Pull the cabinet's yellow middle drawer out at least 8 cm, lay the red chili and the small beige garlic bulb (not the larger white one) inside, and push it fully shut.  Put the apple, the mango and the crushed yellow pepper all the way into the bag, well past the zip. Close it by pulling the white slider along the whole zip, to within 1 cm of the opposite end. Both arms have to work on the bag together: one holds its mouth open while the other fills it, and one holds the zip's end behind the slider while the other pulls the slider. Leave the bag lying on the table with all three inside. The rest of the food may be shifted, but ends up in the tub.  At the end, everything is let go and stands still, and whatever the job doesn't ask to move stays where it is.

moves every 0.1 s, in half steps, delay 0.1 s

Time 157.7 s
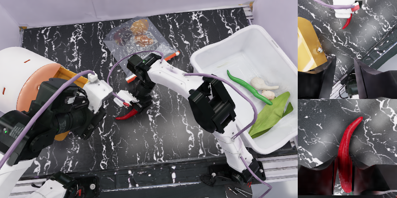C569 R488707316454571447426503567024 L464652294536583542574502433041

R499500504 L502494494
L501498498
L500500500
hold
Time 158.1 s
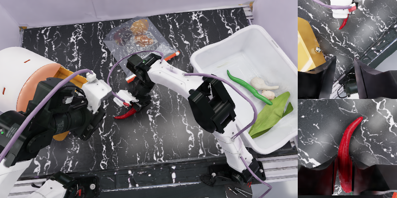C569 R487707317453571447426500567024 L464651293538583541574499433041

hold
hold
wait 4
R504500501499502497519
R504500501499502497519
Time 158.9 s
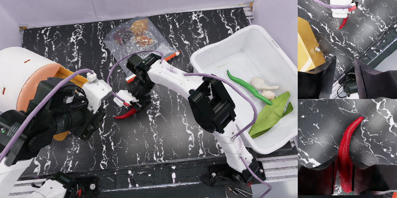C569 R487707317453571447426500567024 L464651293538583540574499433041

R504500501499502497518
R504500499
R506500500
R504500499
